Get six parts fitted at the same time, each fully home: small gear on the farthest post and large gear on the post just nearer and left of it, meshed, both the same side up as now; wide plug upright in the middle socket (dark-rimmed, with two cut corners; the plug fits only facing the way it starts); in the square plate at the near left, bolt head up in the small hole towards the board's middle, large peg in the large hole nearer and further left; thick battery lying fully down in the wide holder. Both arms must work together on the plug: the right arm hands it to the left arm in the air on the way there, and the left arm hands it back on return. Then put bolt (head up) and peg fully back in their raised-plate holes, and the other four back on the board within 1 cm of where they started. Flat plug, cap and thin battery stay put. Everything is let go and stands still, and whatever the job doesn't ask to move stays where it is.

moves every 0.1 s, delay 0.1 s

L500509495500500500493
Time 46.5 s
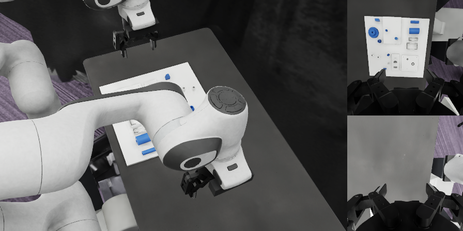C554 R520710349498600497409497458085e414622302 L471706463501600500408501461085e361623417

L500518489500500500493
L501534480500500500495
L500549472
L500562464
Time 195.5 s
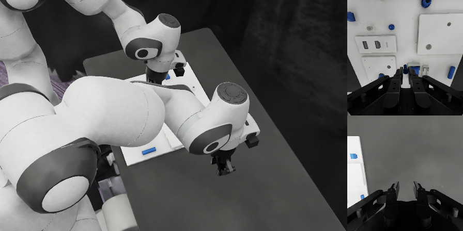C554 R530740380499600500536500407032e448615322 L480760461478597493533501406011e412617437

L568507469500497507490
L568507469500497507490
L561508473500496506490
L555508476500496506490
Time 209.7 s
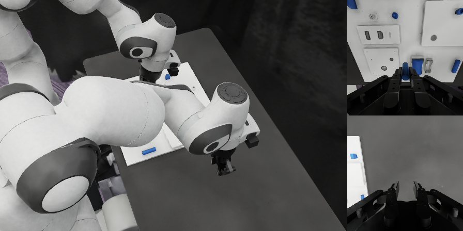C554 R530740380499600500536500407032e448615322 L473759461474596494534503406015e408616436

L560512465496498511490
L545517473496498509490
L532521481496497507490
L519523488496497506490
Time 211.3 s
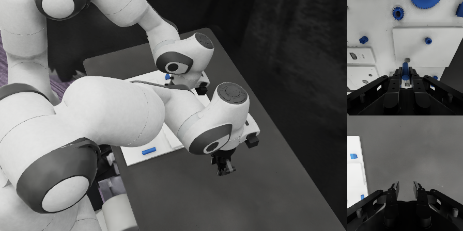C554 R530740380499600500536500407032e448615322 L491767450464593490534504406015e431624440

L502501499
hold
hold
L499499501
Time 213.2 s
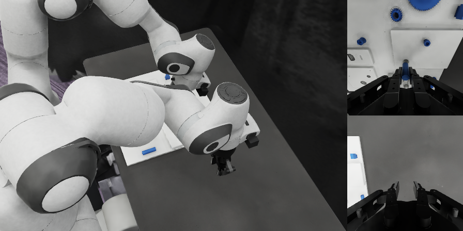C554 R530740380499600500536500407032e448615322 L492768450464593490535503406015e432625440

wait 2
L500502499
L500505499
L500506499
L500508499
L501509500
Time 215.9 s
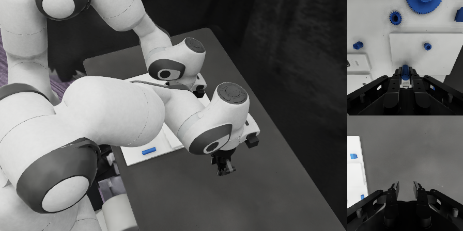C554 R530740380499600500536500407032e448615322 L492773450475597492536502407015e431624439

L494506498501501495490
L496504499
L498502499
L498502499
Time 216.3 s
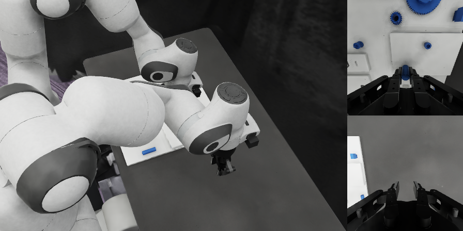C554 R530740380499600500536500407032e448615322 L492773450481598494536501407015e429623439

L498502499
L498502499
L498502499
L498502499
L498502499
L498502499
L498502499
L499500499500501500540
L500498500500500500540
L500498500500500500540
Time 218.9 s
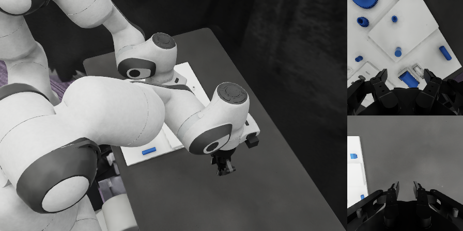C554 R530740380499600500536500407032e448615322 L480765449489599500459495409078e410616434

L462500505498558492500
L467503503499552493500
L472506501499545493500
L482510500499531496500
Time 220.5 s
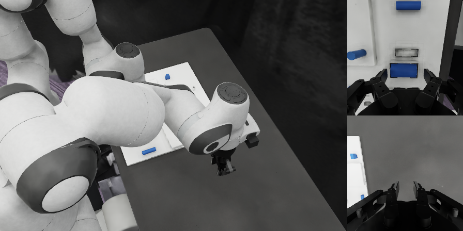C554 R530740380499600500536500407032e448615322 L465774450501600500407501463078e409616436

L503501502
L502501501
hold
hold
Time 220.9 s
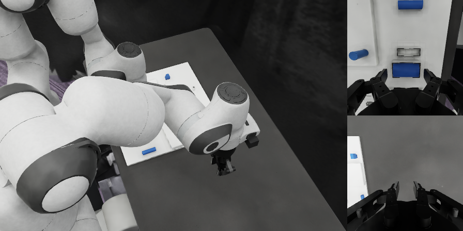C554 R530740380499600500536500407032e448615322 L466774451501600501407501464078e410616436

hold
hold
hold
L499499500500500500460
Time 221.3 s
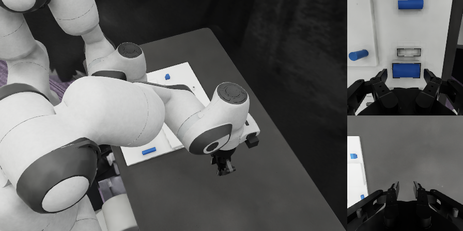C554 R530740380499600500536500407032e448615322 L466775451501600500407501464078e411617436

L499499500500500500460
L499499500500500500460
L499499500500500500460
L499499500500500500460
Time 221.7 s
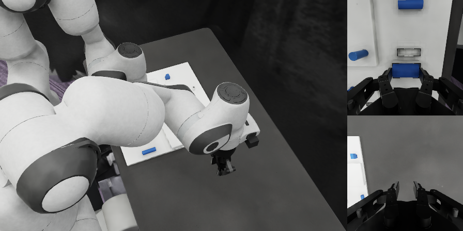C554 R530740380499600500536500407032e448615322 L466775451500600500407501464057e411617436

L499499500500500500460
L498494499500500500460
L497489499500500500460
L497481499
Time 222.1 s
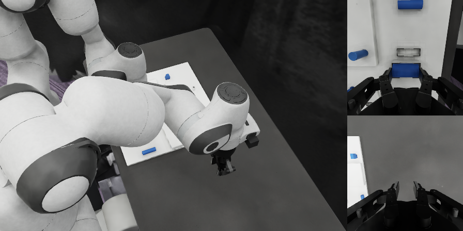C554 R530740380499600500536500407032e448615322 L466774451500600500407500464055e410616436

L498474499
L498469499
L499466500
L502469489
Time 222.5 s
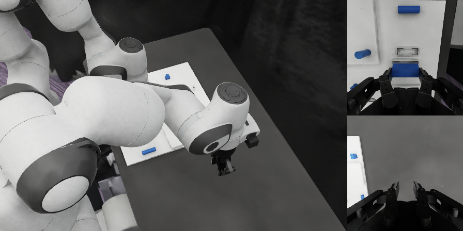C554 R530740380499600500536500407032e448615322 L466769450499600499407499464055e402615434

L505473477501499498490
L510485458501497499490
L514495442501495499490
L513508442501495499490
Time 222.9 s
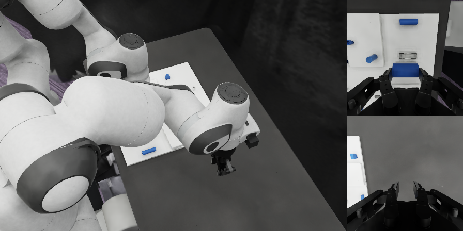C554 R530740380499600500536500407032e448615322 L469762444500600500406500465055e393615432

L512516450500495500490
L510521470500495500490
L509524485500495499490
L508524494500495499490
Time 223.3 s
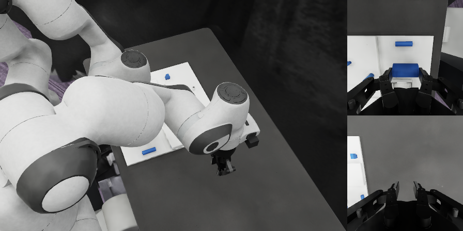C554 R530740380499600500536500407032e448615322 L470765431499600501407500464055e397615430

L506522496500496499490
L506520497500497499490
L506517497500497499490
L507515498500497498490
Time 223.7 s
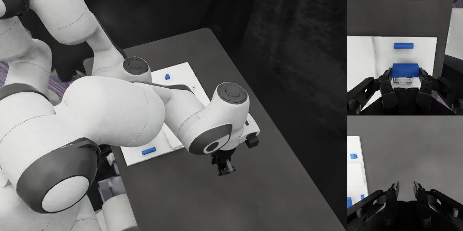C554 R530740380499600500536500407032e448615322 L471770430498600500407499463055e406616430

L506514498500497498490
L506513498500497498490
L505512499500497498490
L506509499500497498490
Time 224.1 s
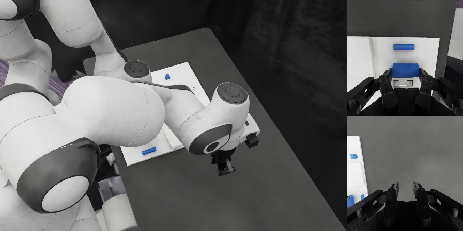C554 R530740380499600500536500407032e448615322 L471773430498600500407499463055e411616430

L506506499501497498490
L506504499501497498490
L505503499501498498490
L505503499500498498490
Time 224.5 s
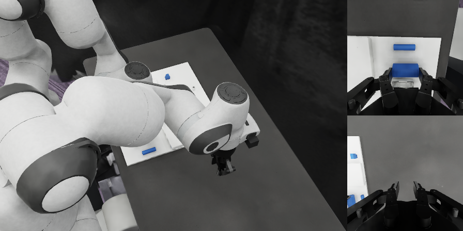C554 R530740380499600500536500407032e448615322 L471775430498600500407499462055e413617430

L505503499500498498490
L504503499
L502503499
L501503499
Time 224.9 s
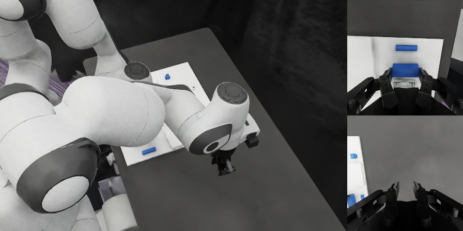C554 R530740380499600500536500407032e448615322 L472775430500600500408500461054e414617430

L500502499
L500502499
L500502499
L500500500500500500530
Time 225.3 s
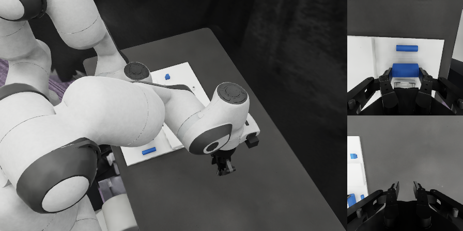C554 R530740380499600500536500407032e448615322 L472775430500600500408500460054e414617430

L500498500500500500530
L500498500500500500530
L500497500500500500524
L500493500500500500515
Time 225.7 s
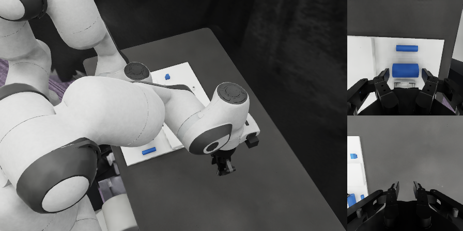C554 R530740380499600500536500407032e448615322 L472775430500600500408500460074e414617430

L500489500500500500506
L499483500
L498477500
L497465500
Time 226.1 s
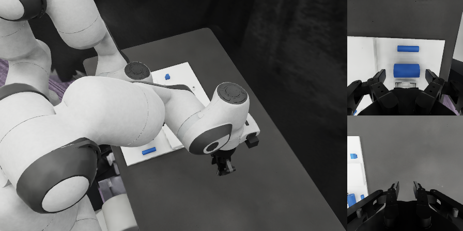C554 R530740380499600500536500407032e448615322 L473774430501600501408501460085e412617430

L496456499
L497445505
L496437509
L497434523
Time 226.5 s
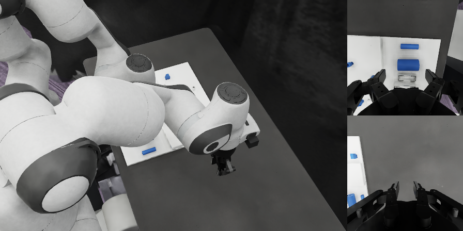C554 R530740380499600500536500407032e448615322 L474765431499600502408500460085e401615430

L498435535
L498437543497502499500
L497440546498503500500
L497444545498503500500
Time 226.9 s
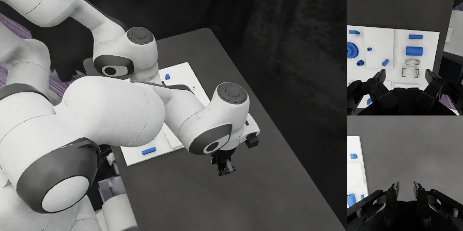C554 R530740380499600500536500407032e448615322 L476748442500600502409501458085e383616429

L498446542498504500500
L498453534498504501500
L497458528498504501500
L496468518498505501500
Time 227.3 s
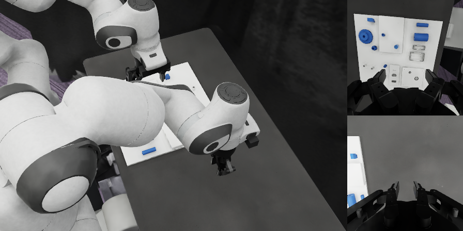C554 R530740380499600500536500407032e448615322 L478733456501600503410502457085e375617428

L495476511497505501500
L493485503497505501500
L492490498497505501500
L491493495497505501500
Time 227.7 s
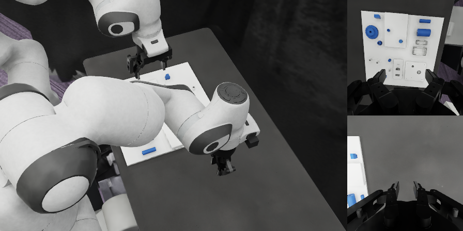C554 R530740380499600500536500407032e448615322 L479728462501600503410502457085e374617428

L491494494497505501500
L491494494497504501500
L492494494497504501500
L494494495498503500500
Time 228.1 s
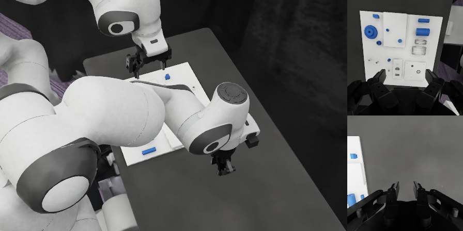C554 R530740380499600500536500407032e448615322 L478728462500600502409501458085e373617428

L496494495498503500500
L498497494
L500499495
L501501496
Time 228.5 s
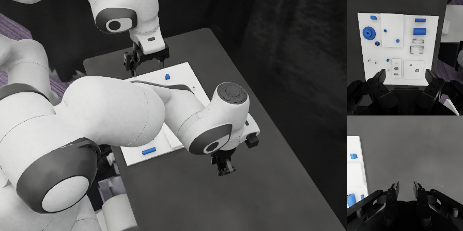C554 R530740380499600500536500407032e448615322 L477726461500600501408501461085e371618428

L501502497
L500503498
L500502498
L500502499
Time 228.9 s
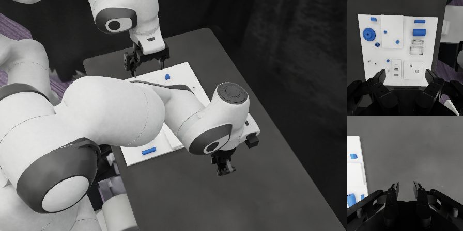C554 R530740380499600500536500407032e448615322 L477725461500600501408501461085e370618428

L500502499
L500502500
L500502500
L500502500
hold
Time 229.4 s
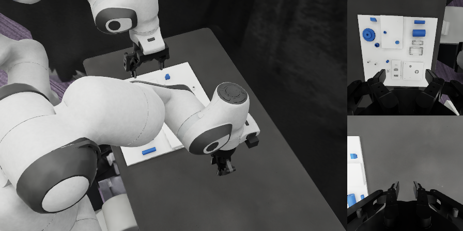C554 R530740380499600500536500407032e448615322 L477726460500600500408500461085e371618428

hold
hold
hold
hold
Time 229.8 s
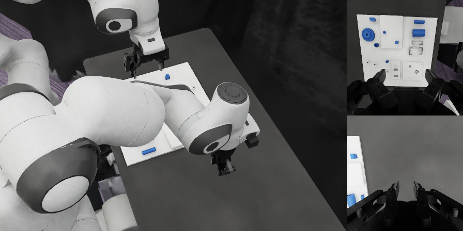C554 R530740380499600500536500407032e448615322 L477726460500600500408500461085e371618428

hold
hold
hold
hold
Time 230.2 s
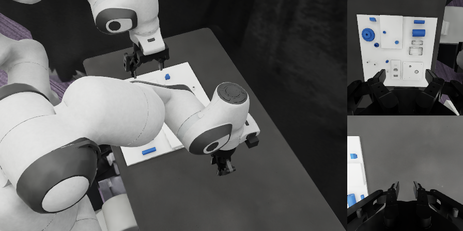C554 R530740380499600500536500407032e448615322 L477726460500600500408500461085e371618428

hold
hold
hold
hold
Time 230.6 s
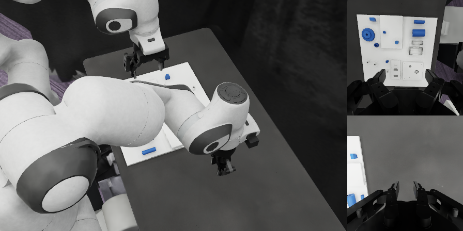C554 R530740380499600500536500407032e448615322 L477726460500600500408500461085e371618428

done
